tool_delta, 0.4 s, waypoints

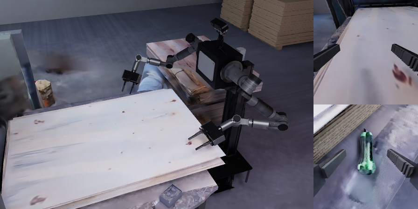R -258 1235 2002, -33 76 -56, -86 0 51, 73. L 226 1149 1258, -88 36 -32, -34 3 94, 92. Base. Camera 1328, 0 56 83, 100 0 0

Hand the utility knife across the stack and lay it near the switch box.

R469500576500500500498 L500500500500500500500 B500500500
